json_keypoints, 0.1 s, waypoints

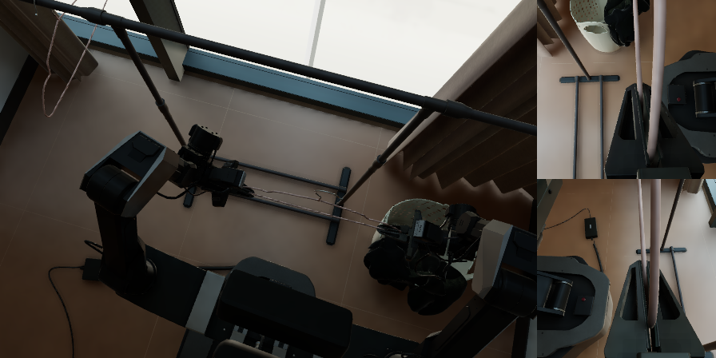R 287 -188 903, -6 94 -33, 100 6 0, 5. L 267 139 890, 4 -81 -59, -100 -5 1, 5. Camera 100 31 1821, 23 8 -97, 33 -94 0
{"right": {"points": [293.5, -300.9, 942.3, 274.4, -188.6, 902.5, 299.1, -187.1, 902.5]}, "left": {"points": [262.9, 236.0, 960.4, 255.1, 138.5, 889.8, 279.7, 139.8, 889.7]}}

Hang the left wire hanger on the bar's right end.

{"right": {"points": [292.3, -300.1, 942.3, 275.6, -188.1, 901.5, 295.6, -186.9, 901.6]}, "left": {"points": [262.4, 235.9, 961.3, 238.4, 137.5, 891.2, 293.8, 140.0, 890.6]}}
